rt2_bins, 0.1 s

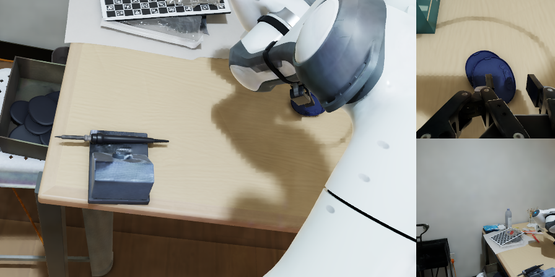R 513 -468 63, -27 -62 -74, -92 39 1, 43. Camera 39 193 867, 42 -40 -82, -34 -90 26

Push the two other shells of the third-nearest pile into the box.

0 125 117 125 128 128 127 132
